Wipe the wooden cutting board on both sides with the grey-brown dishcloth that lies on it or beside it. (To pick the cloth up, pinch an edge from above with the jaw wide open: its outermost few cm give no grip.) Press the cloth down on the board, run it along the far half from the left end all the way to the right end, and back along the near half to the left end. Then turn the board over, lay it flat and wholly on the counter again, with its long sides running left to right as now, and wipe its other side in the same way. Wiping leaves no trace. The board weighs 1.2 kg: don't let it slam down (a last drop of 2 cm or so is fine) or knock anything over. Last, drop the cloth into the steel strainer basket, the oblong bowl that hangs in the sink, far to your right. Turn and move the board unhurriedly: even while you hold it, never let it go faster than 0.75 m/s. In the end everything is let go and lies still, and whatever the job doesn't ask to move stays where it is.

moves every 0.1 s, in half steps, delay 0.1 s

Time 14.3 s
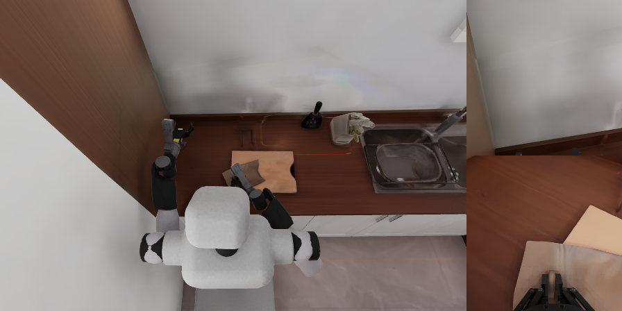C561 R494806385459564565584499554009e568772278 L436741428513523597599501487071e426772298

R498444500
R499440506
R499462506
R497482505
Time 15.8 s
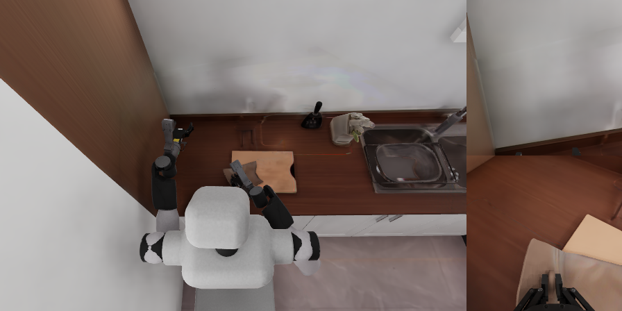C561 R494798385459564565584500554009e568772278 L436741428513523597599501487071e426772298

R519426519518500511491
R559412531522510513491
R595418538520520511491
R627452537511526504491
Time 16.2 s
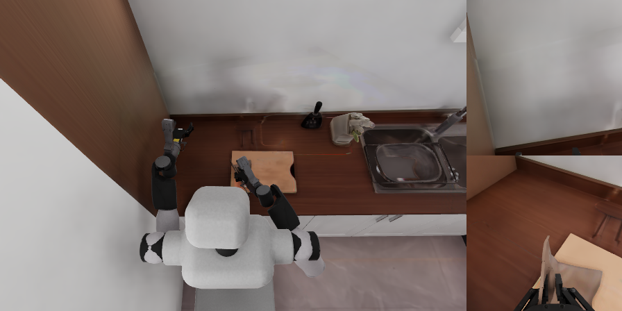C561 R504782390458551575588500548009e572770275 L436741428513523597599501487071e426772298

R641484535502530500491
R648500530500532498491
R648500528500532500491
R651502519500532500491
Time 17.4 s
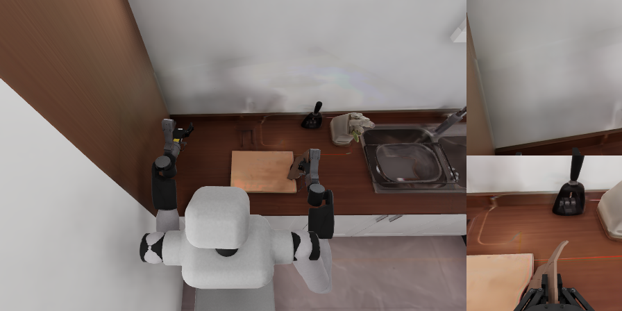C561 R592780397512550586599500486009e574767263 L436741428513523597599501487071e426772298

R648514486498532500492
R614560489490524503492
R578604492481516505492e503506530
R536620495475506508492e499508531
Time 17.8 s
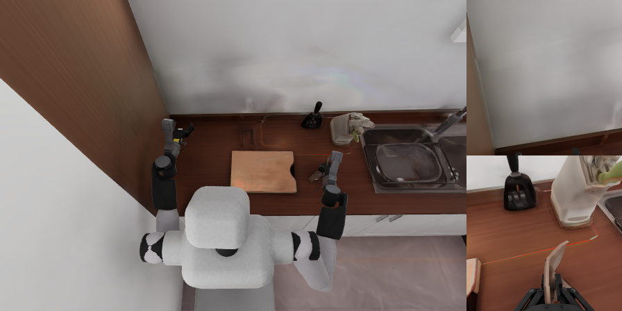C561 R615791394526556579595499470009e575767266 L436741428513523597599501487071e426772298

R508612501479502509492
R497610492481500507492
R498618476479502505492
R492582475485502506492
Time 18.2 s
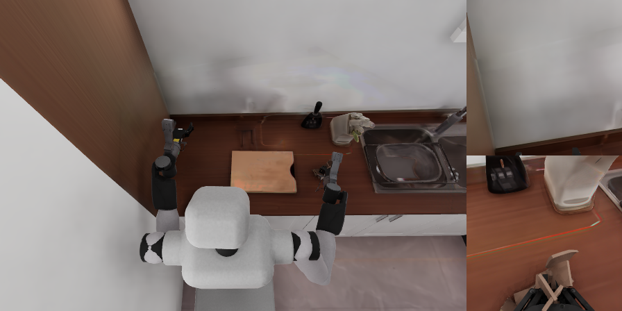C561 R617804396525561575595499469008e575768270 L436741428513523597599501487071e426772298

R490542485492500503492
R487540484493500505492
R487538484491500505492
R487538484491500505492
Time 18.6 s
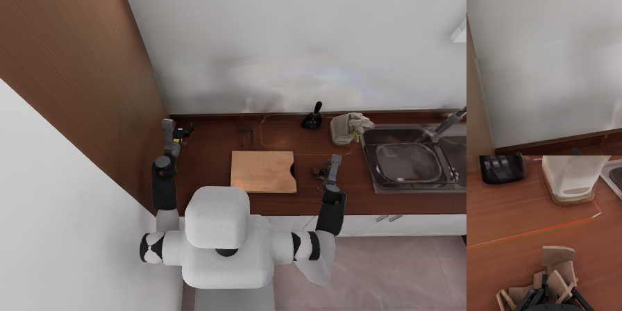C561 R617804396525561575595499469008e575768270 L436741428513523597599501487071e426772298

R487538484491500505492
R487538484491500505492
R487538484491500505492
R487534484491500505540
R488528486491500505540
R488526486491500505540
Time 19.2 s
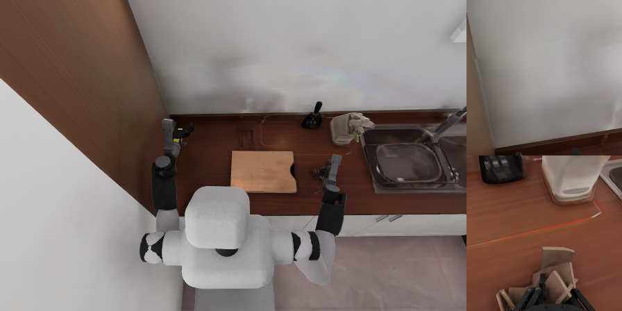C561 R616807395524564573595499469041e575768270 L436741428513523597599501487071e426772298

R495506495496500503536
R498494500500500500522
R500490502500500500512
R502490502
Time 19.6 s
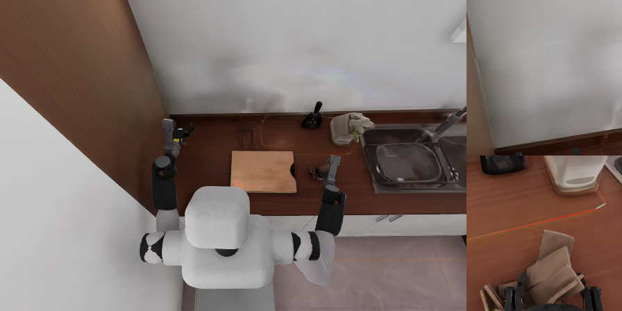C561 R616807394524564573595500469069e575768270 L436741428513523597599501487071e426772298

R502490502
R496478484
R489464469
R488448461502498500500
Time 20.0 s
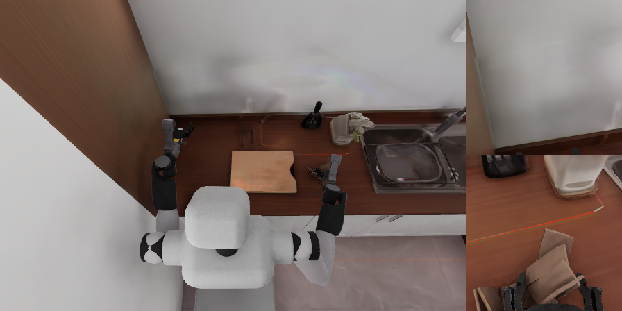C561 R615802392524564573595500469070e575767267 L436741428513523597599501487071e426772298

R488438463506494499500
R493432471510490497500
R497432478510490497500
R500460488506494497500
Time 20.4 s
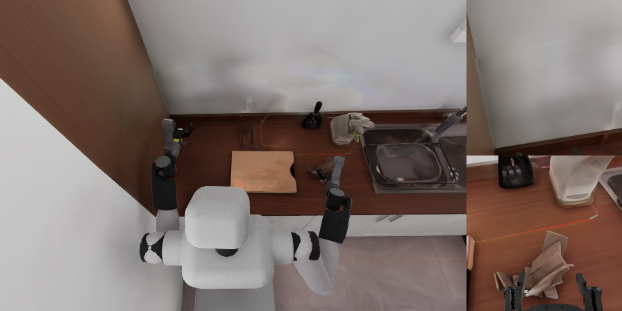C561 R613789387520560578597501475070e576765261 L436741428513523597599501487071e426772298

R501488496
hold
hold
hold
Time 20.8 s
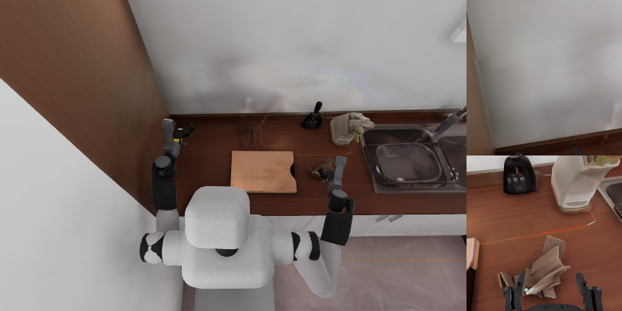C561 R613786387519558579597499477070e579763258 L437741428512524596599501487071e428772298

R493498507503488491500 L514510498495500495500
R484496515505474483500 L528522498490500489500
R476502518506460473500 L546532497487500484500
R473502522507450467500 L556538497483500480500
R471504523505446465500 L566546496480500477500e543500506
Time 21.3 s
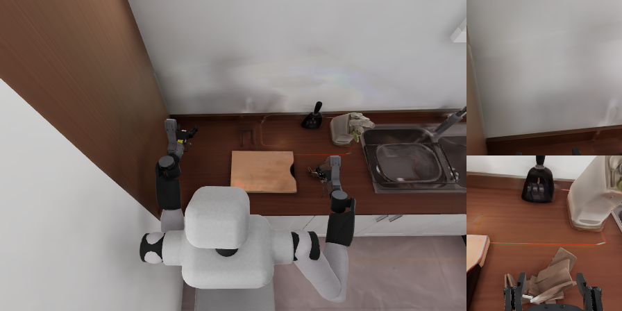C561 R608785391507550586599484502070e586757256 L443747428514531594599491488071e434772299

R471504523507446465500 L568546496480500475500e543500506
R471502525509446464500 L568552494478500477500
R471504525507448465500 L570550495478500475500
R472502527507448465500 L572548495478500475500
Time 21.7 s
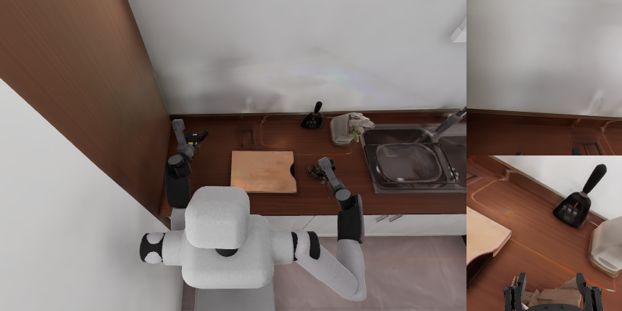C561 R600784397482546587580456540070e599746261 L458759426520543588595470492071e445772299

R472500529509446464500 L570548495478498475500e539494504
R474500530511446464500 L568550496478498475500e509498505
R477500532511448464500e531478568 L566550494481500479500
R472504541510454458500e523484569 L564550494481500479500
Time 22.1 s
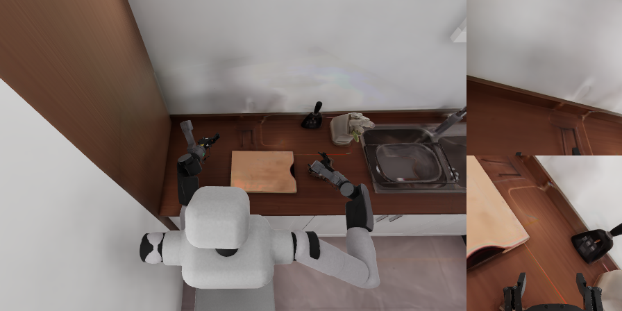C561 R594785401462547580550438560070e606741270 L470768425527551582589455499071e450771300

R469502549511460454500 L568552494478500477500
R462504554513464450500 L562554497478500477500
R462508556512466446500 L558556497478498477500
R456514555512466448500 L552564498478498477500
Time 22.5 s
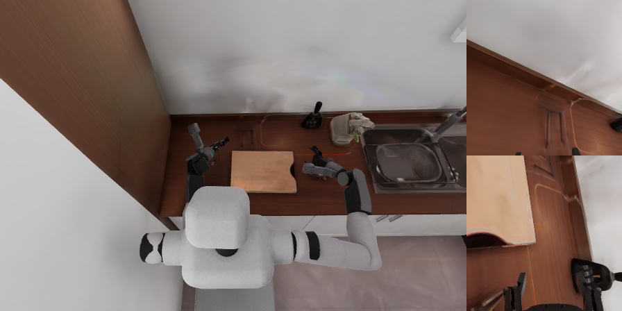C561 R587789411461558572501422563070e608740285 L484780424537558573579439509071e451770302

R458512557514466447500 L550568496478500475500
R459522551513466450500 L536564497479500479500e486498512
R461526546513468452500 L524558500481498483500e482500513
R469524535510476462500 L514546502488498488500
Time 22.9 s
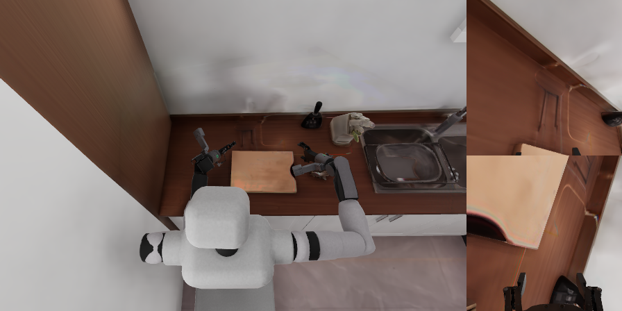C561 R582794419468565569461425553070e607741294 L491791424545561566569430517071e450770303

R471520525506480473500 L512538500491500491500
R484510515504490487500 L506520501495500495500
R491500507 L500506502e483500507
Le483502505
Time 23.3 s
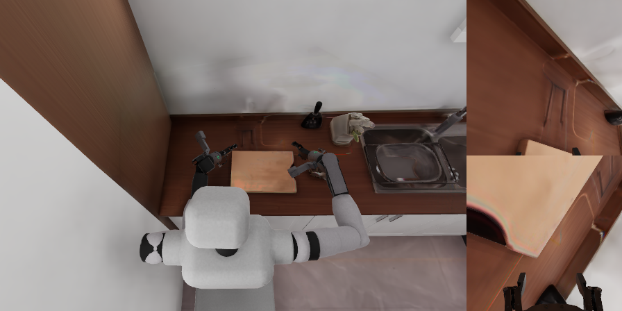C561 R578797422470567568449428547070e605742298 L492796424548561563566428520071e448770304

hold
hold
hold
R494522503 L506522501
R488546504 L512544502
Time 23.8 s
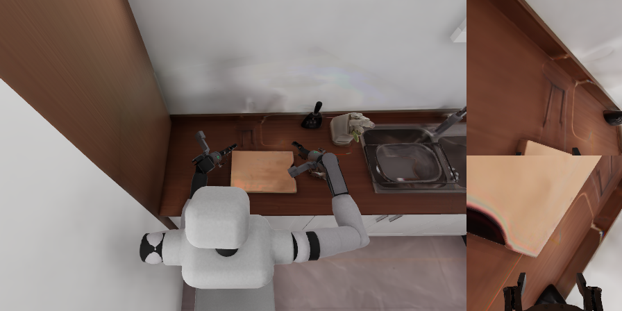C561 R578799423470566569448428547070e604744299 L493798424548561564566427520071e446770305

R484548500 L514548498
R484532500 L512536496e463500510
R486518502 L512522496e457500513
R484514500 L508518497
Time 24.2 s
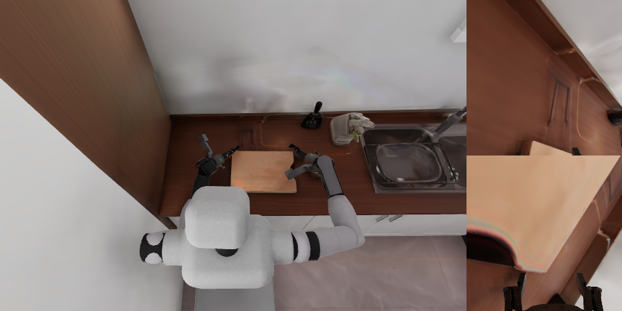C561 R575805423470567568449428547070e602746299 L495804424548561563566427520071e443770305

R482506501 L518506497
R480502501 L520500499e482496515
R470502501 L532494499e481494521
R458502500 L542490496
